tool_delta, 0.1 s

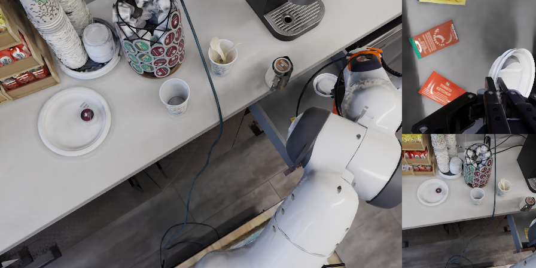R 459 1135 451, -22 91 34, -42 -41 81, 8. Camera 1086, 0 96 26, 100 0 0

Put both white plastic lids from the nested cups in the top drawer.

R488492534498497497499
